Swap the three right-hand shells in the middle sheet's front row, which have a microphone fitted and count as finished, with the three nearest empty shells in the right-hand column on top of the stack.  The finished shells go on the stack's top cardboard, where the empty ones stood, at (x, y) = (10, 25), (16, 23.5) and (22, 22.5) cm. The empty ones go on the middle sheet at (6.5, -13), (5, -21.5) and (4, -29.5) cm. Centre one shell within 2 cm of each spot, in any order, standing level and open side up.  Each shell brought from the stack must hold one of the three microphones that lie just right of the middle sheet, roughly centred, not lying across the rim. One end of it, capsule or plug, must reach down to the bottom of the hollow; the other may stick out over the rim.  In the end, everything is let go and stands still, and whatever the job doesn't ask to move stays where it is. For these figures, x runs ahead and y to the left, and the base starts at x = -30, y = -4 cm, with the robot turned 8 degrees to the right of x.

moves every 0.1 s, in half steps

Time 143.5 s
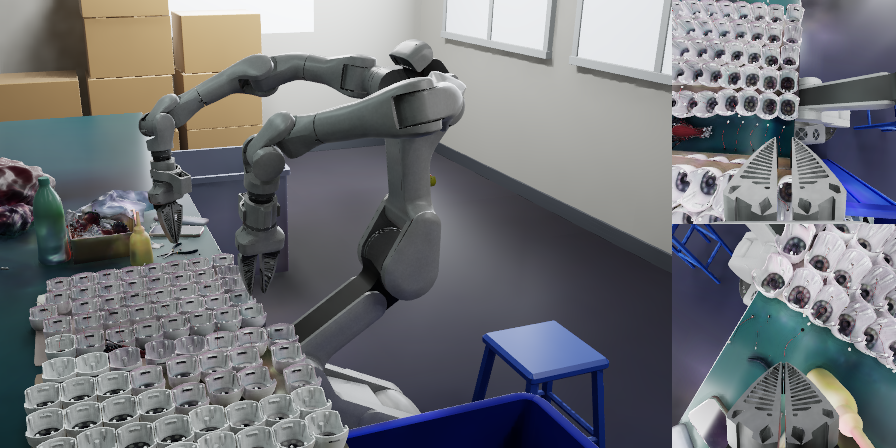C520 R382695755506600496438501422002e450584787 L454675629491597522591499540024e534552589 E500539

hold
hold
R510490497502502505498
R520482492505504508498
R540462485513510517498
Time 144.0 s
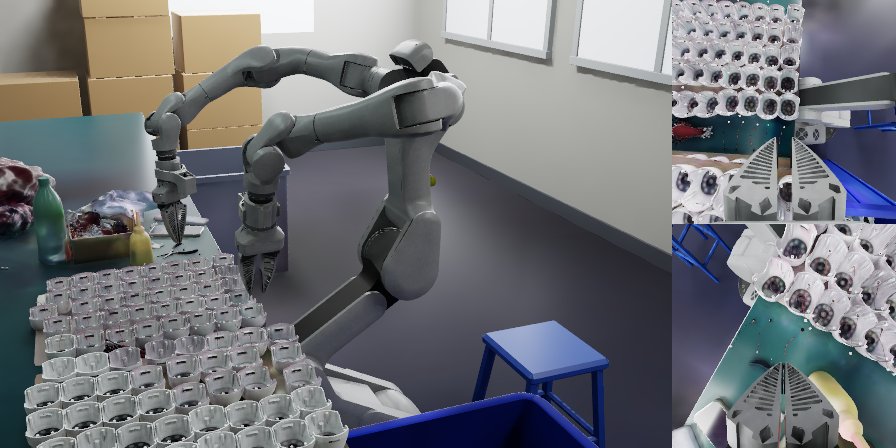C520 R386694754503600499436501423002e451578792 L454675629491597522591500540024e534552589 E500539

R557454478521514525498
R578450467528518534498e527404531
R593450461532520539498e504418489
R598456463537522539498e480440444
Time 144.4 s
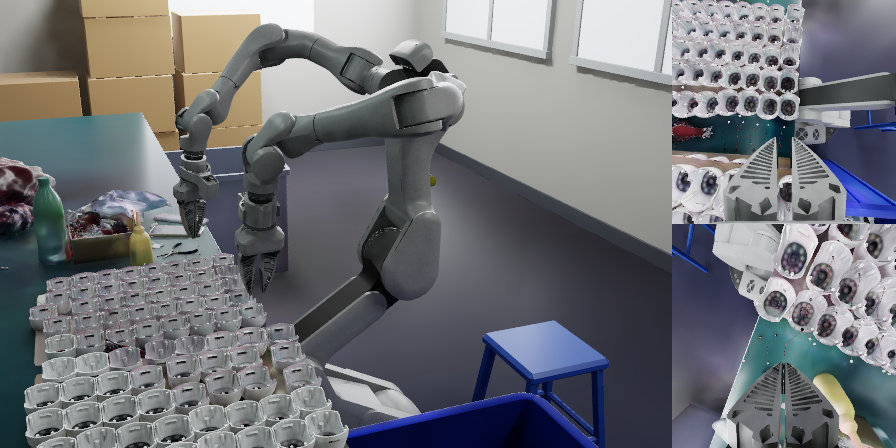C520 R398688749487598515428501431002e454564795 L454675629491597522591500540024e534552589 E500539

R578466477530516530498e477462441
R590468480533516531498e460484398
R584480480533514527498
R581498483532514522498e458540359
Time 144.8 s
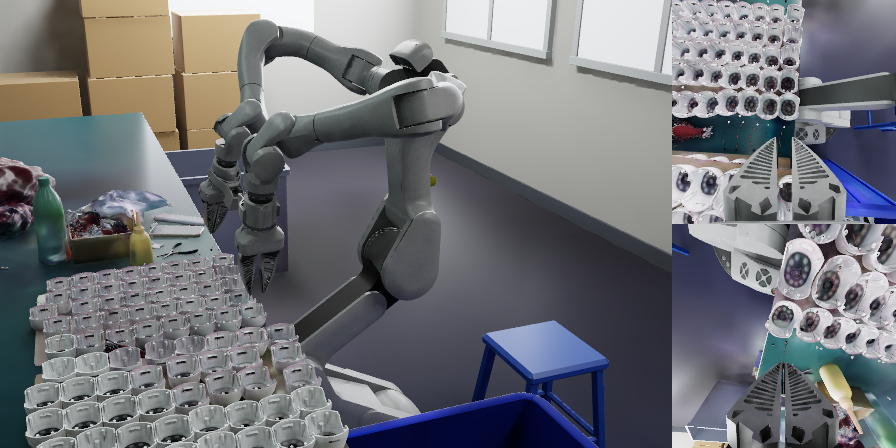C520 R413682744472588537420499441002e448562778 L454675629491597522592500540024e534552589 E500539

R554534492521508512498
R529560498511502504498
R515560501
R509554499
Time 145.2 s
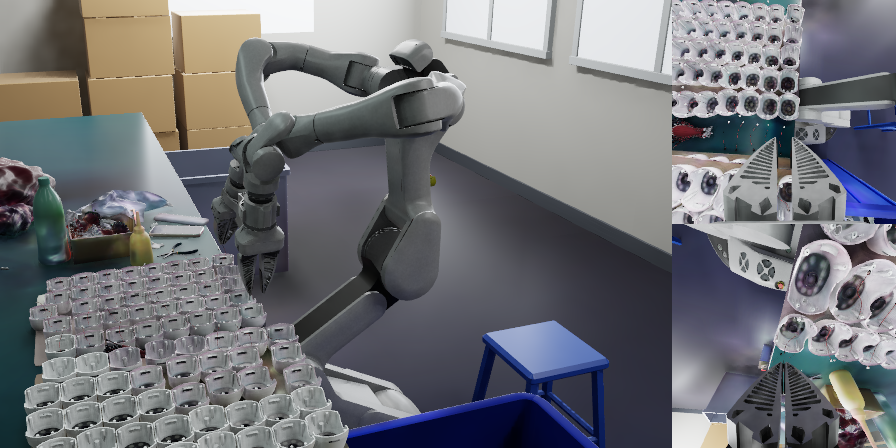C520 R418691744470584545418501443002e445572766 L454675629491597522592500540024e534552589 E500539

R503538499
R501528498e500512489
R499514497e500500489
R503504499
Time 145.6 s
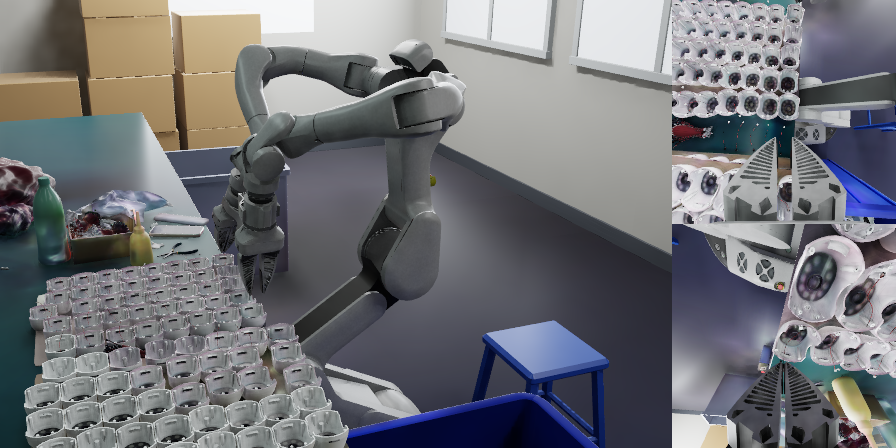C520 R418696743469584544418501443002e444576764 L454675629491597522592500540024e534552589 E500539

hold
hold
hold
R500500500500500500514
R500500500500500500512
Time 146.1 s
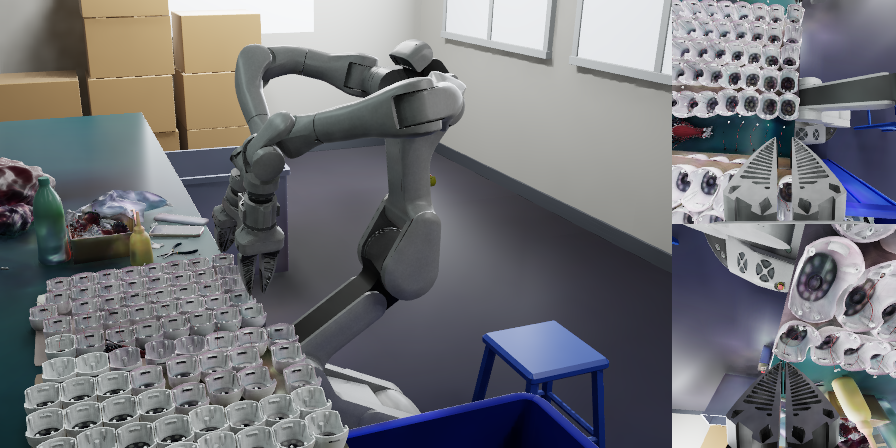C520 R418696743469584544418501443008e444576764 L454675629491597522592500540024e534552589 E500539

R500500500500500500510
hold
hold
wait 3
R500486500
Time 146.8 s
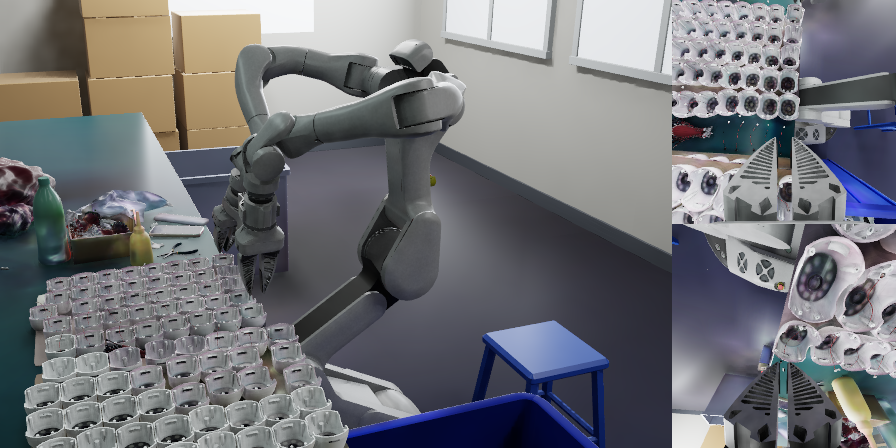C520 R418695743469584544418500442013e445574764 L454675629491597522592500540024e534552589 E500539

R500472500
R497448503495500496500
R493430508492500493500
R475448521476500485500e531404603
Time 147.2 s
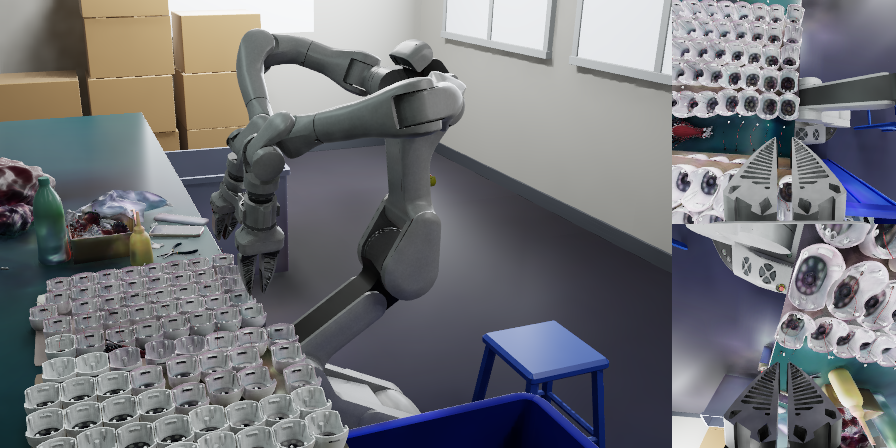C520 R418687745473587540419502442013e447565772 L454675629491597522592500540024e534552589 E500539

R461478531462498476500e553422653
R448492532455498473500
R459494519469500485500
R458500527468500482500
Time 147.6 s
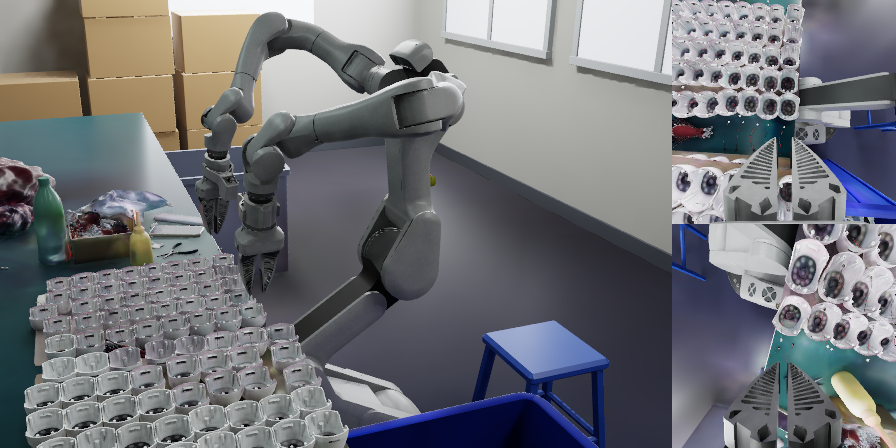C520 R411686751488598518420501440013e457558797 L454675629491597522592500540024e534552589 E500539

R445516550465498474500
R432522569461500473500e538578571
R441526570470500478500e516576538
R459534570479500482500
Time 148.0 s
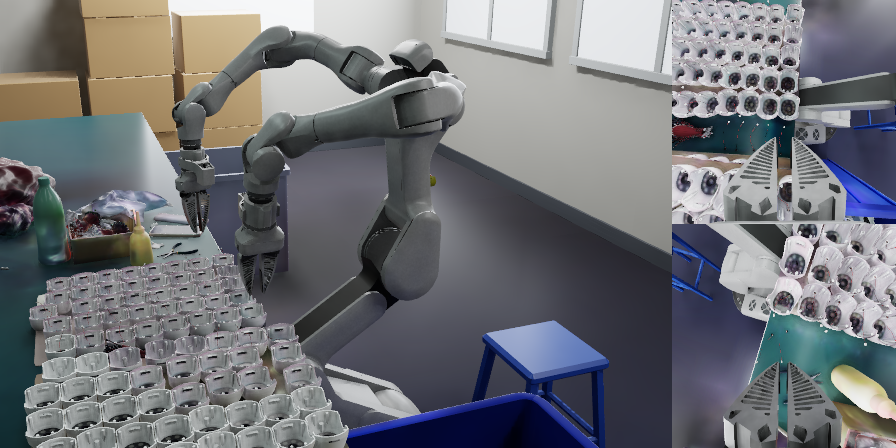C520 R399689760501600497421499439013e462568808 L454675629491597522592500540024e534552589 E500539

R478528549488500487500
R490522535493500491500
R498512516498500495500
R504508508
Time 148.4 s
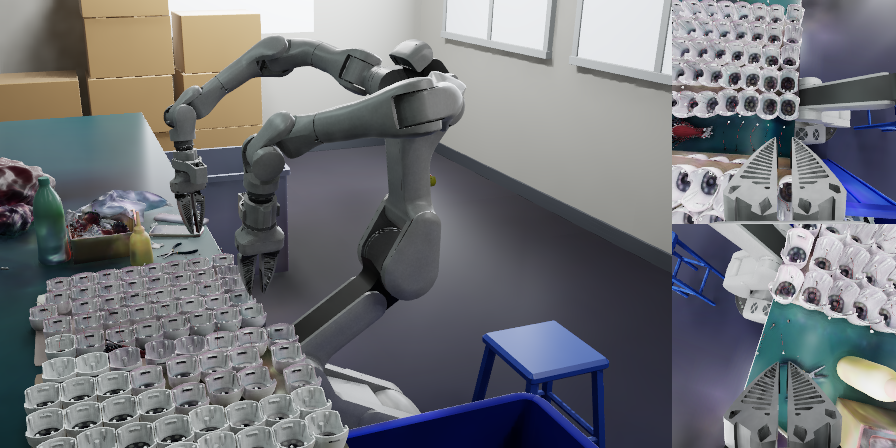C520 R395692767507599490421500439013e461574806 L454675629491597522592500540024e534552589 E500539

R504502501
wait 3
R509516493
R512528483
R516546478500502500500
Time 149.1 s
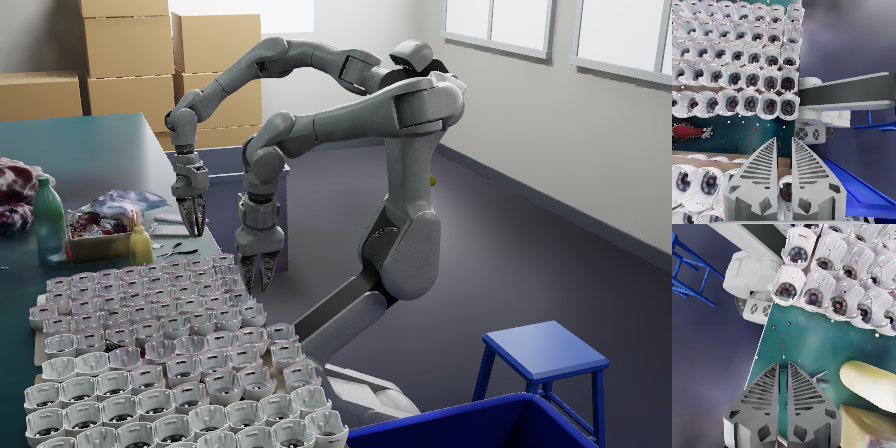C520 R397696765508599490421500439013e460575806 L454675629491597522592500540024e534552589 E500539

R521558478500504500500
R517556487
R510550495
R502534501
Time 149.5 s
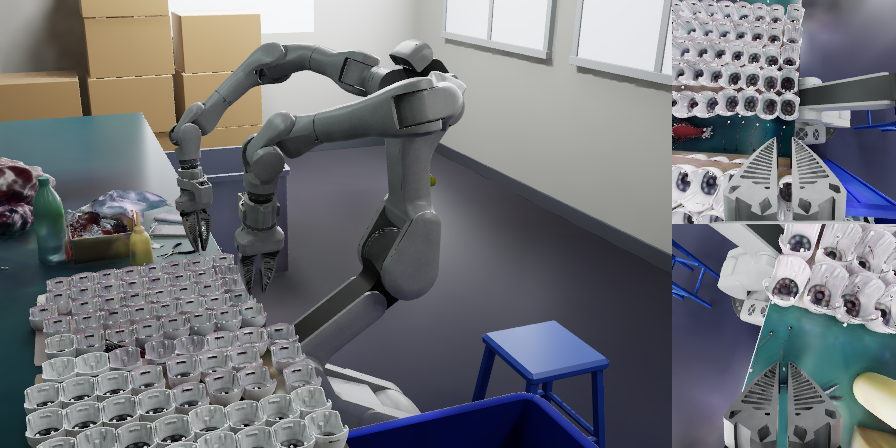C520 R399705763508599490420500440013e459578804 L454675629491597522592500540024e534552589 E500539

R502522501
R501514498
R499510497
R498506499
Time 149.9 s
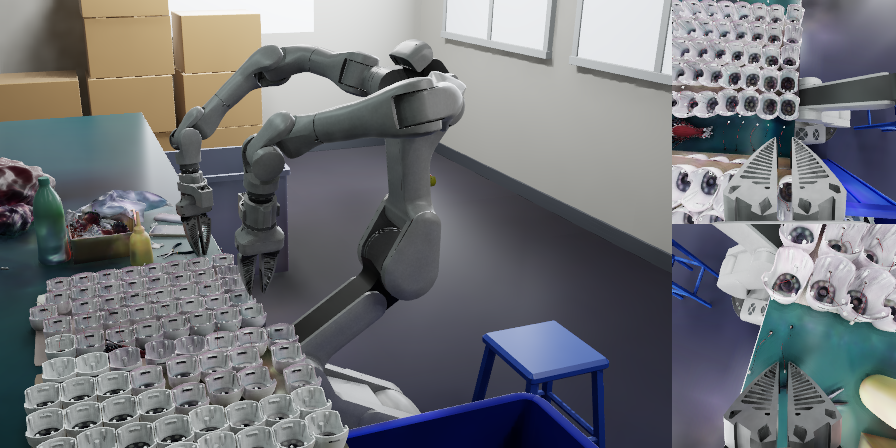C520 R400708763508599490420501440013e458580804 L454675629491597522592500540024e534552589 E500539

hold
hold
hold
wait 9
R498502499500500500487
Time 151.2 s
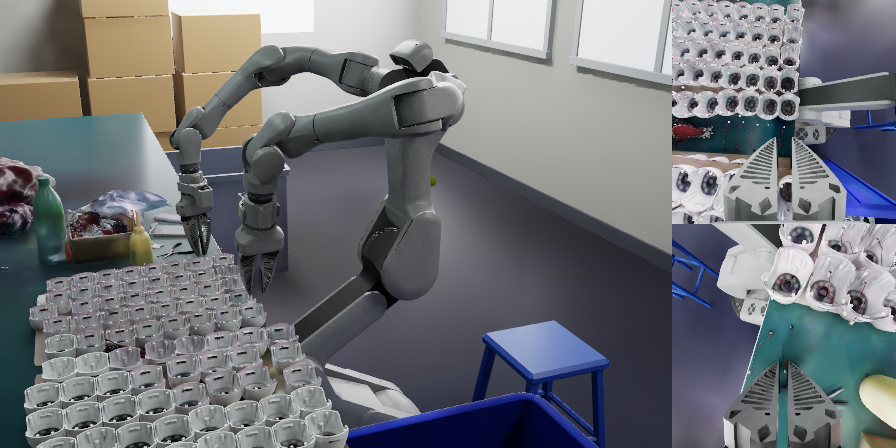C520 R400708763508599490420501440007e459580804 L454675629491597522592500540024e534552589 E500539

R498502499500500500487
hold
hold
R500488500
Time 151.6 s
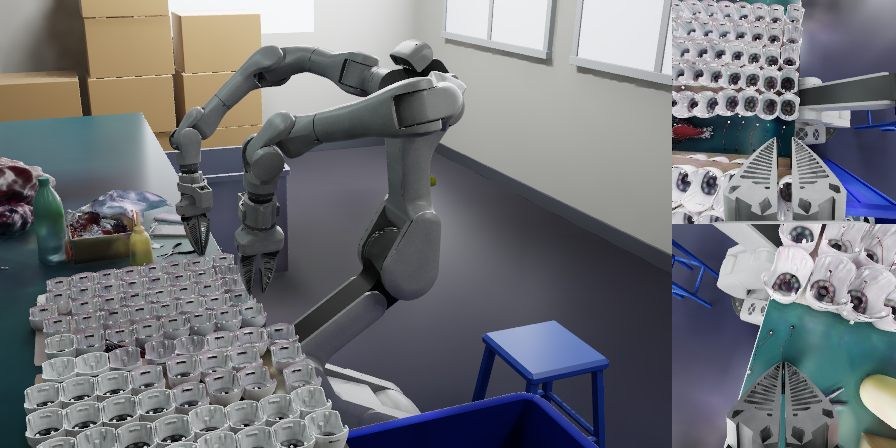C520 R400708763508599490420501440002e459579804 L454675629491597522592500540024e534552589 E500539

R500474500
R497450501
R497434503
R493442502
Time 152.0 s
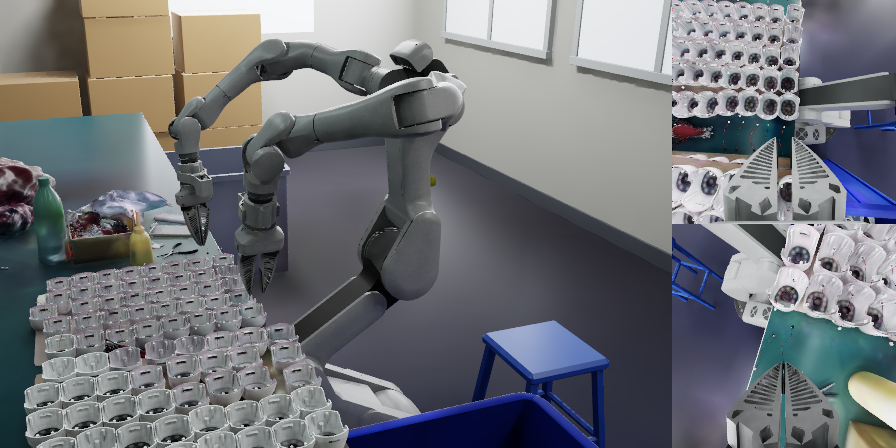C520 R400699762509599489420501440002e460576806 L454675629491597522592500540024e534552589 E500539

R493458502
R496480505
R498494506
R500500506
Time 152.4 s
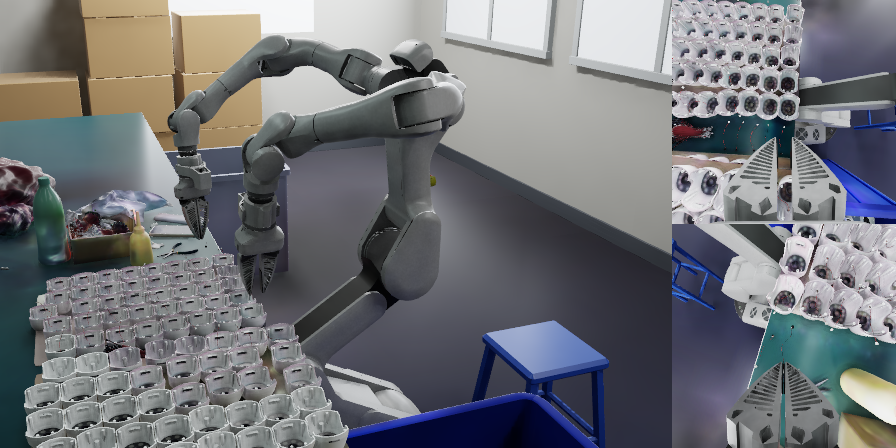C520 R400695762508599489420500440002e461574806 L454675629491597522592500540024e534552589 E500539

R500500506
R498500506
R498500506
R500500506
R499500504
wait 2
R505492491501500503498
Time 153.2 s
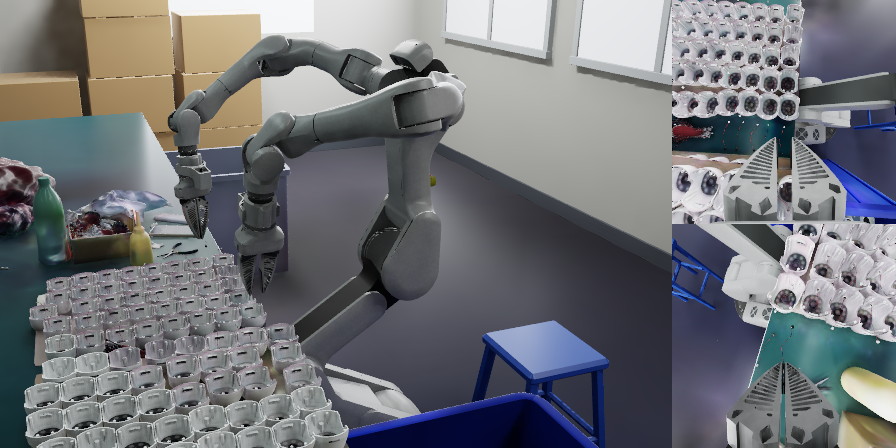C520 R400695762508599490420500440002e461573807 L454675629491597522592500540024e534552589 E500539

R511484483505502504498
R519470458512502509498
R528462440516502514498
R541462417523502519498
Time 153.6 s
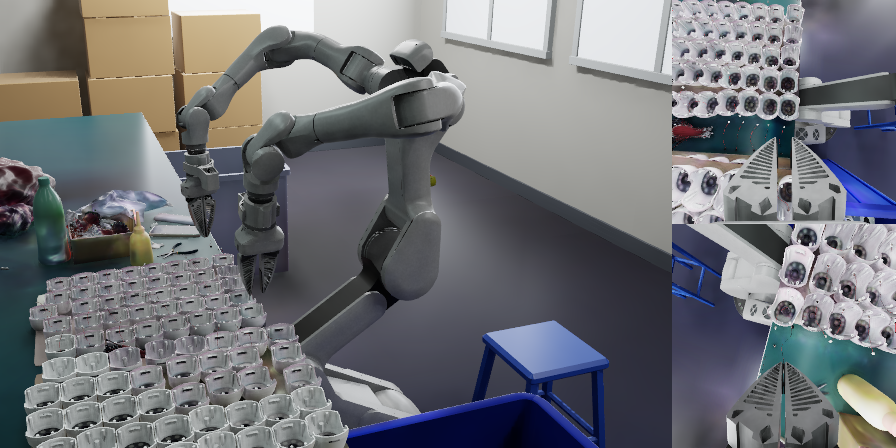C520 R405690754501600500418501443002e460566804 L454675629491597522592500540024e534552589 E500539

R549468405529504521498
R558474400530504522498
R561480407533502520498e436486366
R564488417532502518498e443510347
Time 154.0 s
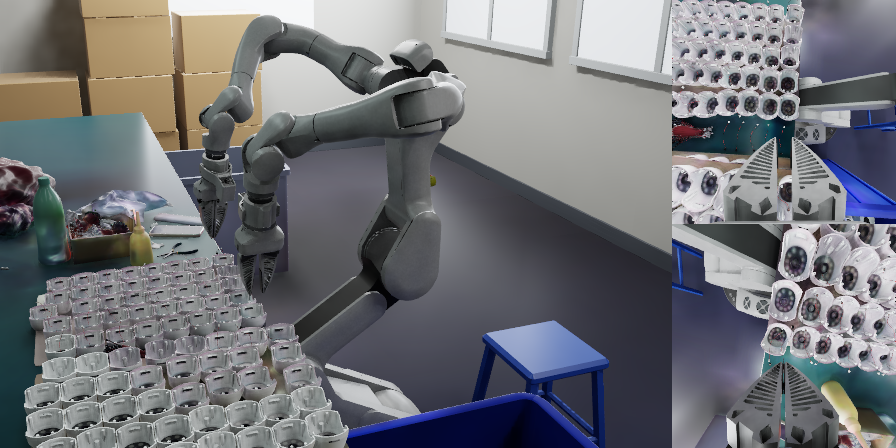C520 R415683734486597520416499446002e451560784 L454675629491597522592500540024e534552589 E500539

R566494424531502515498
R552510440526502511498
R539526450520500509498
R525546473511500504498
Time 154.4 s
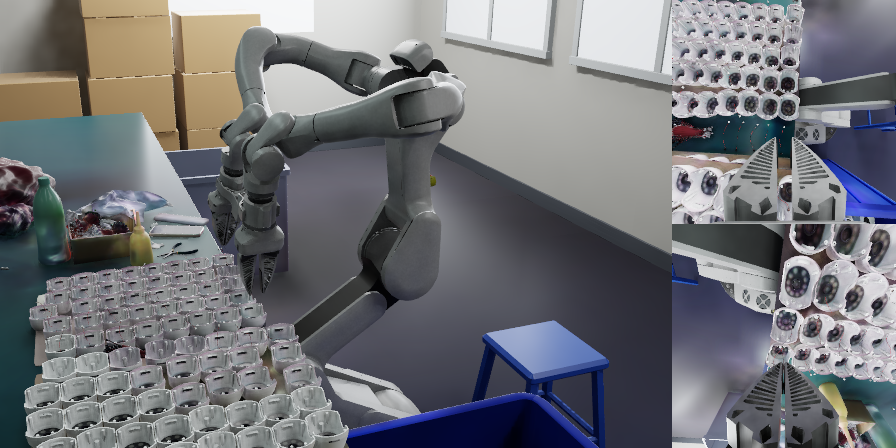C520 R423684722478591535415500448002e445565758 L454675629491597522592500540024e534552589 E500539

R516560486e498538453
R510556497e500526470
R506546496
R505534498
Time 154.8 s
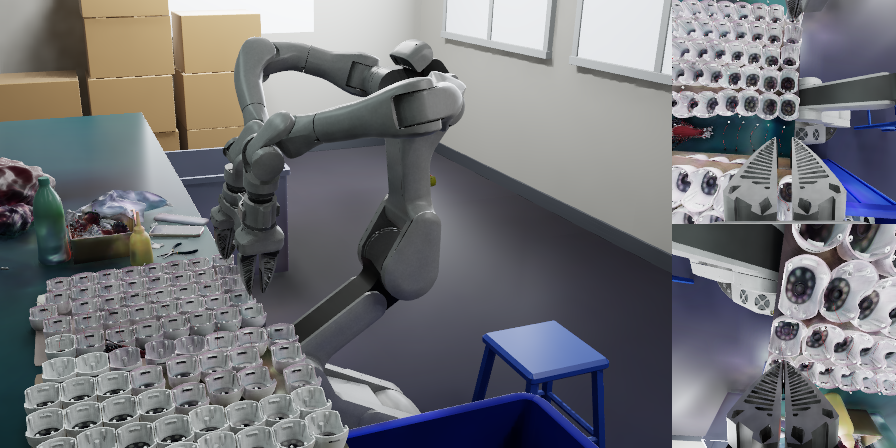C520 R424693721478591536415500448002e445570752 L454675629491597522592500540024e534552589 E500539

R506528500
R505516498e501500485
R503508497e503494486
R498500493
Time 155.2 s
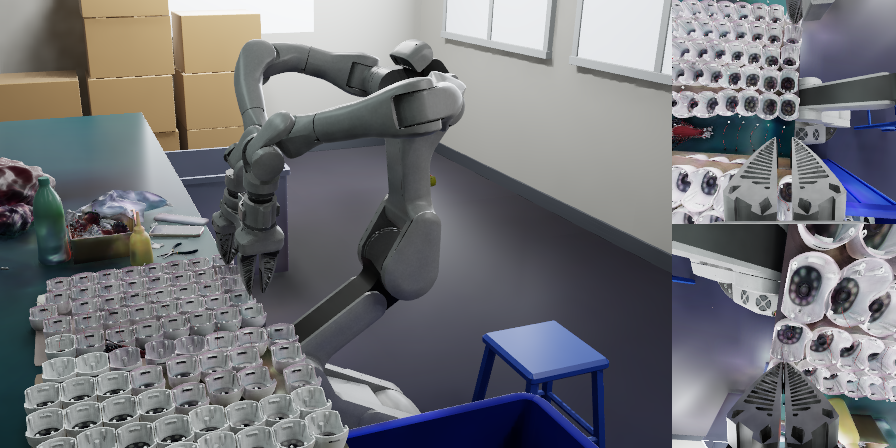C520 R425696722479591536415501448002e445571751 L454675629491597522592500540024e534552589 E500539

hold
hold
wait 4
R500500500502500501514
R500500500502500501512
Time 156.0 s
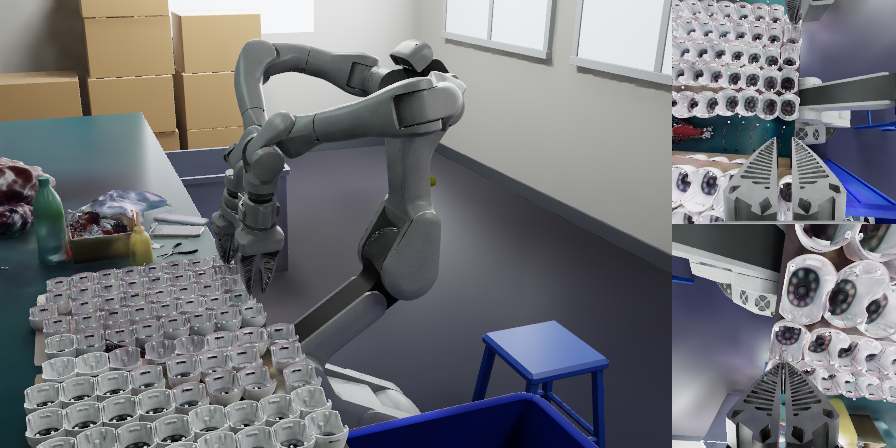C520 R424696721478591536415500447008e445571751 L454675629491597522592500540024e534552589 E500539

R502500501500500500510
R503500503
hold
hold
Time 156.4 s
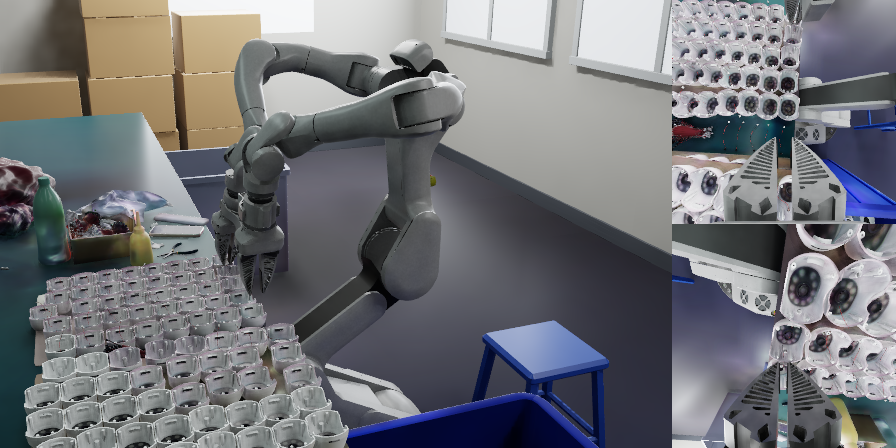C520 R424696721478591536415501448012e445571751 L454675629491597522592500540024e534552589 E500539

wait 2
R500486500
R500472500
R497444509496502499500
R493424519493504495500e509412539
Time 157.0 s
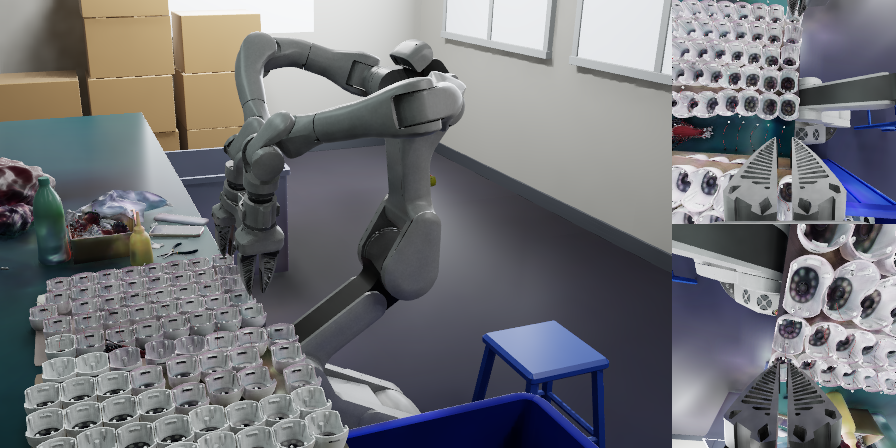C520 R425689723480591535414501448012e446565756 L454675629491597522592500540024e534552589 E500539

R482446549482508491500e513416598
R470474570472510488500
R469494593467514486500
R468498599463516484500
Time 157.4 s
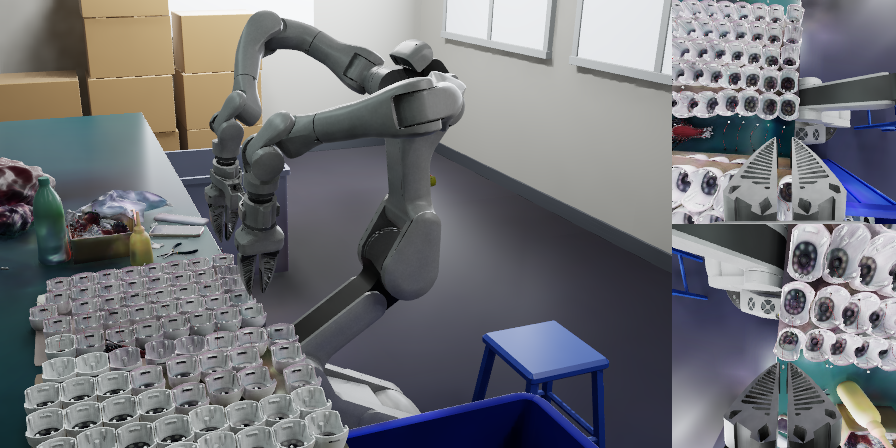C520 R421686741491597521411501454012e452555783 L454675629491597522592500540024e534552589 E500539

R470504602463516484500
R465506598464514487500
R462510599469512491500e593572631
R461514601473512492500e589590607
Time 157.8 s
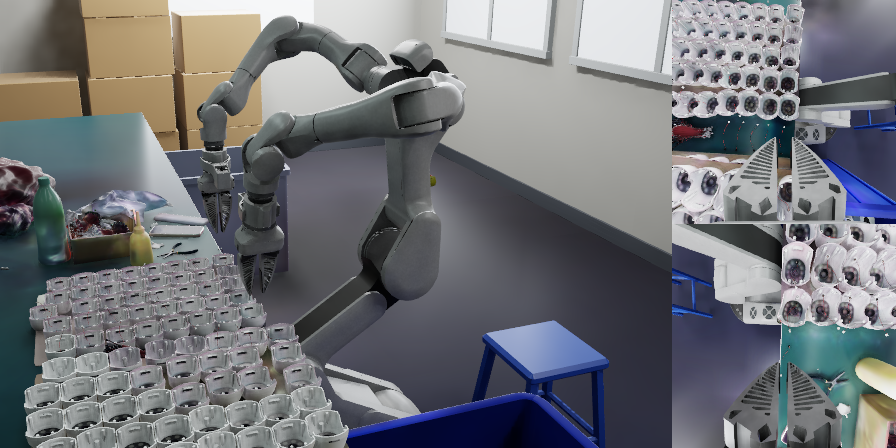C520 R414689762501600500408501462012e468562812 L454675629491597522592500540024e534552589 E500539

R475522593476512491500
R478518579481508495500
R482510555488504498500
R489506536492504497500
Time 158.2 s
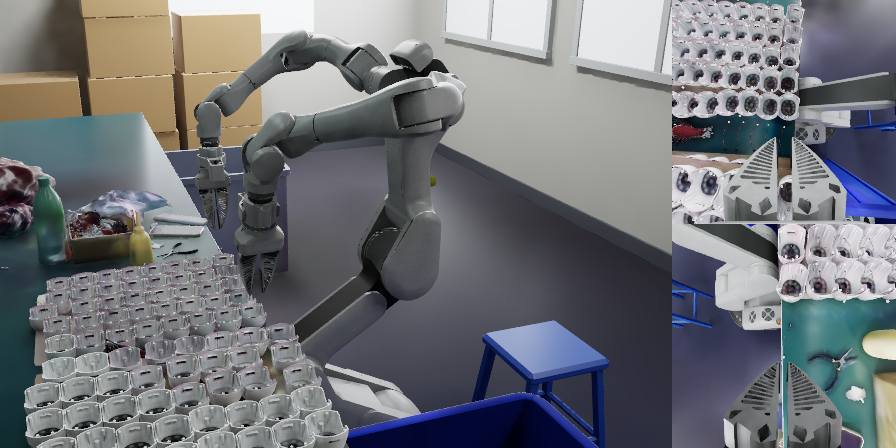C520 R410692776504599488406500467012e477573821 L454675629491597522592500540024e534552589 E500539

R495504519e511522506
R501504509e509518505
R508508507
R506504506
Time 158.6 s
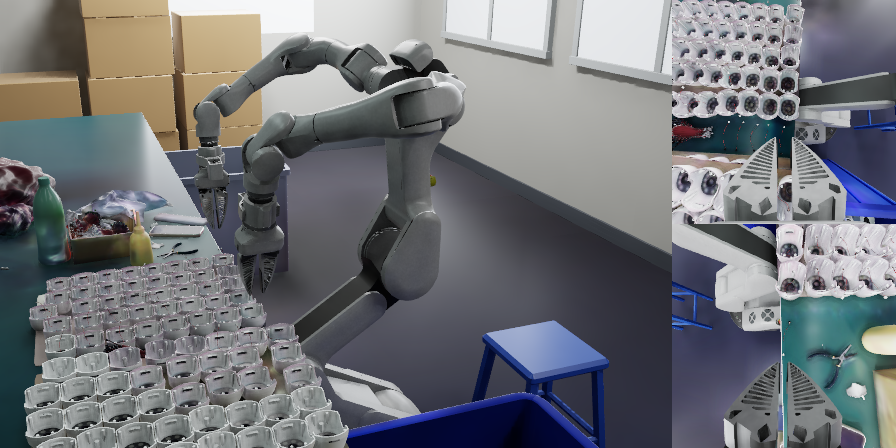C520 R410692777505599487405500467012e478575821 L454675629491597522592500540024e534552589 E500539

R502502505
R501502504
hold
hold
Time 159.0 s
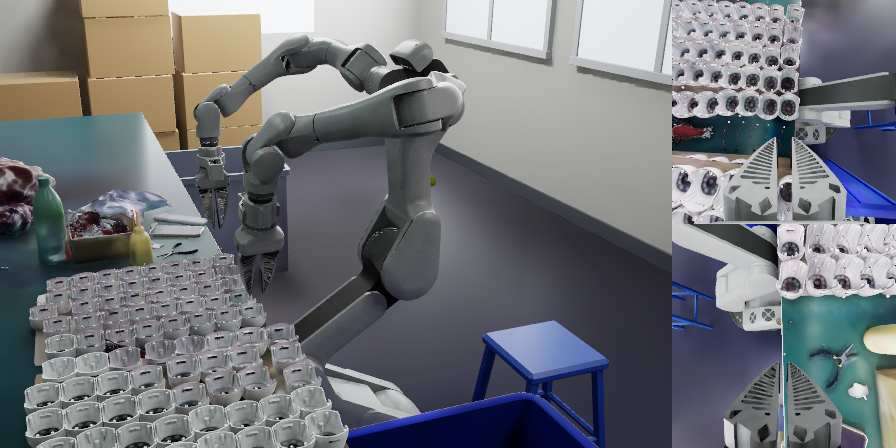C520 R410693778505599487405501467012e478575821 L454675629491597522592500540024e534552589 E500539

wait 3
R503514492
R506528483501502503500
R510546474500506500500
R513556469498508499500
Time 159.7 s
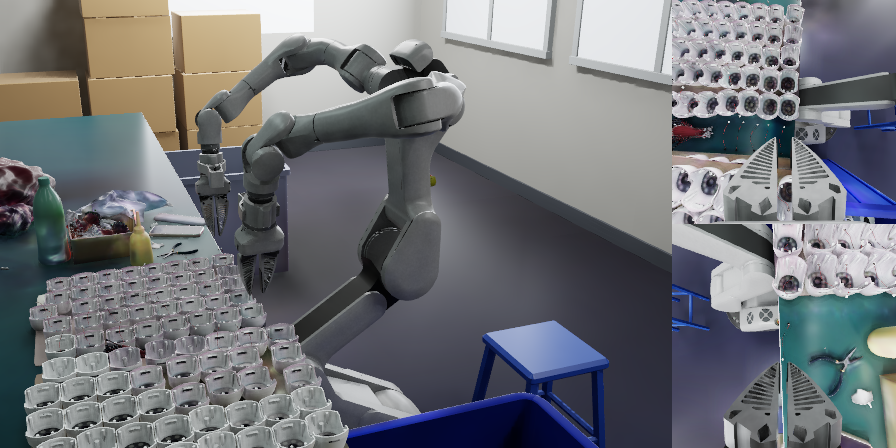C520 R410697775503599487405499469012e477576820 L454675629491597522592500540024e534552589 E500539

R514558484
R511550493
R505532498
R505520498
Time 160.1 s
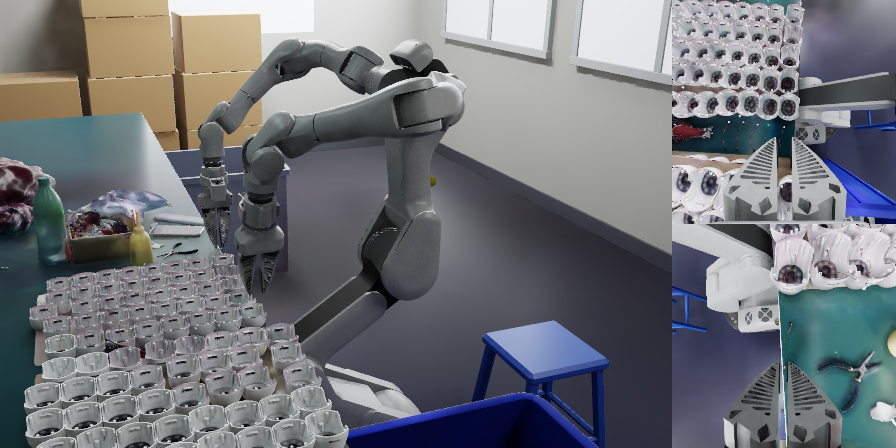C520 R412707773504599488404500471012e474578818 L454675629491597522592500540024e534552589 E500539

R502512494
R500510494
R499506496
R499504496
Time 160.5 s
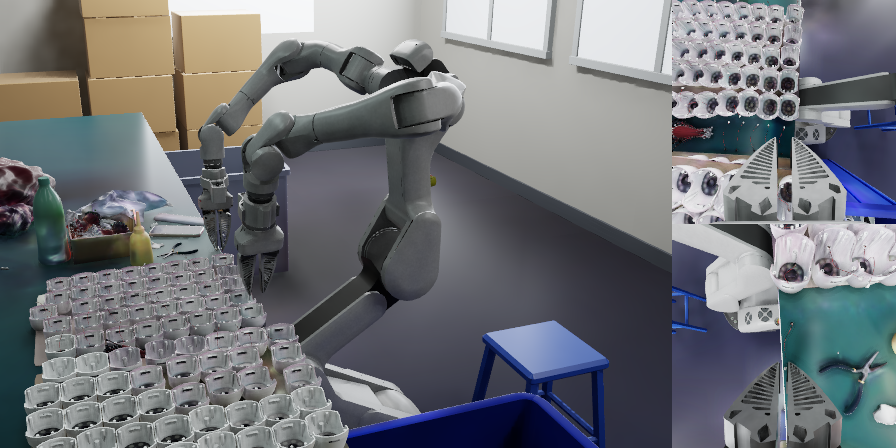C520 R412708773504599488404500471012e473578818 L454675629491597522592500540024e533552589 E500539

R499502496
R501502496
R501502496
R499502496
R499502496
R499502496
R499502496
R499502496
R499502496
R499502496
R499502496
